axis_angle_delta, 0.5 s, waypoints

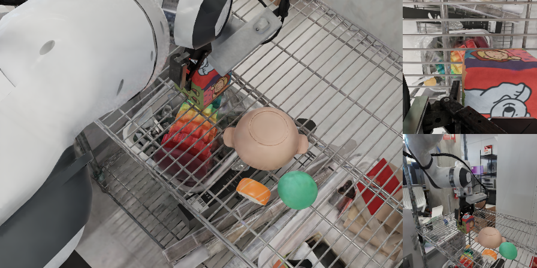R 721 137 48, 0 0 -100, -100 -2 0, 88. Camera 338 -246 837, 32 33 -89, 71 -70 0

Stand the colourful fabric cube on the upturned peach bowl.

position: -0.1 -0.1 0.1; rotation: -0.28 0.04 -0.96 0.1; gripper: 3.6
